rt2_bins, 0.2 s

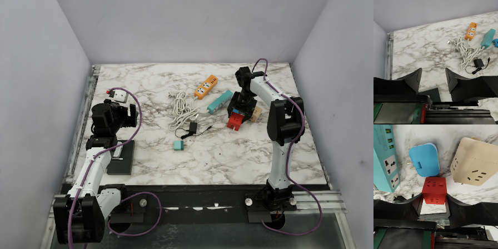R 382 -207 53, 4 1 -100, -44 -90 -3, 60. L 339 276 183, 91 -22 -35, -24 -97 0, 68. Camera -168 41 960, 49 -1 -87, -1 -100 0

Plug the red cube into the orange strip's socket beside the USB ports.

0 129 128 131 128 129 128 203 128 128 128 128 128 128 61
